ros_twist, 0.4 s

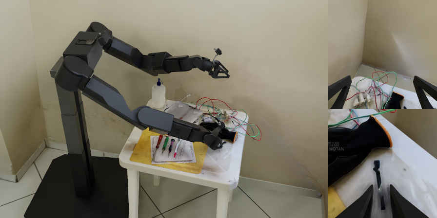R 674 -73 13, 54 43 -72, 63 -78 1, 26. L 693 167 303, 94 -9 -33, 0 -97 26, 99. Camera 550 -1547 1232, -9 82 -56, 99 11 0

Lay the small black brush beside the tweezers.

right_twist: {linear: {x: 0.001, y: -0.001, z: 0.000}, angular: {x: 0.00, y: 0.00, z: 0.00}}
right_gripper: {position: 0.028}
left_twist: {linear: {x: 0.000, y: 0.000, z: 0.000}, angular: {x: 0.00, y: 0.00, z: 0.00}}
left_gripper: {position: 0.099}
